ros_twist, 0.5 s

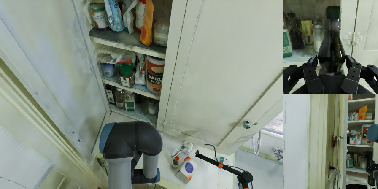R 527 -193 440, 62 -78 -13, -78 -62 0, 59. Camera 119 20 1332, 61 -27 -75, -41 -91 0

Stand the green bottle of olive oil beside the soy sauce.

twist: {linear: {x: -0.124, y: -0.028, z: -0.161}, angular: {x: 0.00, y: 0.00, z: 0.04}}
gripper: {position: 0.019}
